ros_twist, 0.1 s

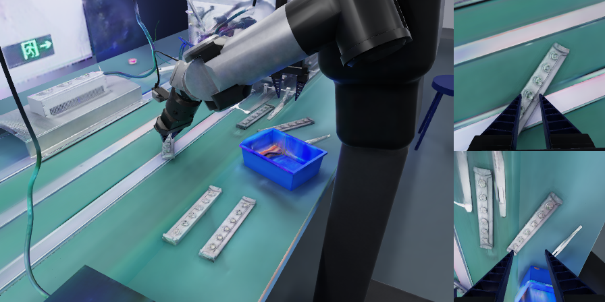R 261 -293 119, 0 0 -100, -100 -8 0, 56. L 543 4 32, 55 -21 -81, -33 -94 2, 33. Camera -112 823 614, 41 -75 -52, -88 -48 0

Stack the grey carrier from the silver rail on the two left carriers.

right_twist: {linear: {x: -0.023, y: -0.022, z: -0.077}, angular: {x: 0.02, y: -0.05, z: -0.70}}
right_gripper: {position: 0.056}
left_twist: {linear: {x: -0.004, y: -0.002, z: -0.009}, angular: {x: 0.00, y: 0.00, z: 0.00}}
left_gripper: {position: 0.033}
